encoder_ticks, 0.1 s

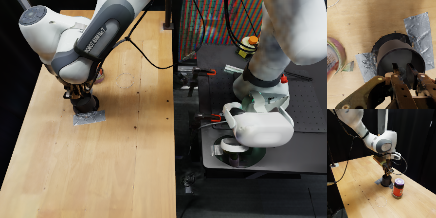R joints 14 35 -5 -100 5 137 7, 658 111 86, 0 1 -100, 2 100 1, 18. Camera 326 498 761, 3 -46 -89, -100 -8 1
2204,2450,1993,908,2107,3604,2127,18

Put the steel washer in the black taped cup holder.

2202,2502,1996,958,2096,3599,2125,0
